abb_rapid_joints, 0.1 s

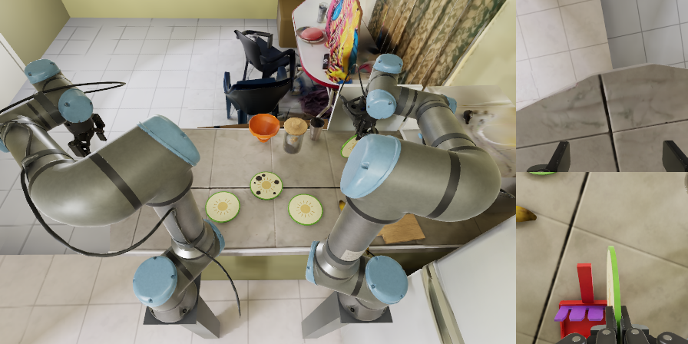R joints 71 -85 104 -110 -92 230, 523 -349 207, 0 0 -100, 93 36 0, 6. L joints -42 -92 -102 -78 90 -33, 430 581 242, 0 0 -100, 99 -17 0, 79. Camera -191 47 997, 57 -2 -82, -1 -100 1
T_ROB_R: MoveAbsJ [71.0,-84.9,104.5,-110.0,-91.7,230.1], vmax, fine, tool0;
T_ROB_R: g_MoveTo 5.7;
T_ROB_L: MoveAbsJ [-42.3,-92.4,-101.6,-77.5,90.0,-32.6], vmax, fine, tool0;
T_ROB_L: g_MoveTo 79.4;

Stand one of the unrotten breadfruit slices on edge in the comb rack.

T_ROB_R: MoveAbsJ [62.1,-78.5,97.0,-109.2,-91.7,221.3], vmax, fine, tool0;
T_ROB_R: g_MoveTo 4.6;
T_ROB_L: g_MoveTo 79.7;
